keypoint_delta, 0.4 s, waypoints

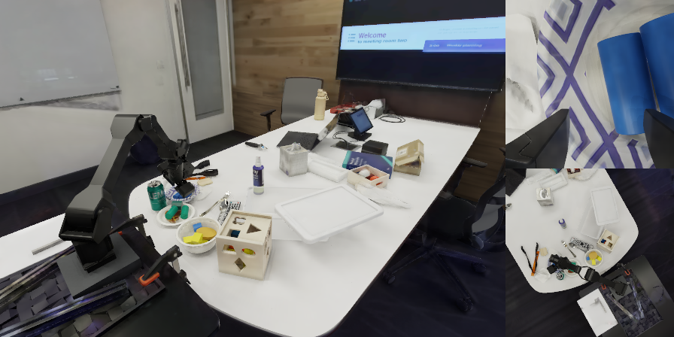R -353 573 977, -23 88 43, 69 45 -56, 38. Camera 638, -1 45 90, 100 2 0

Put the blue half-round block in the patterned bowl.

R502492498496499502502503497
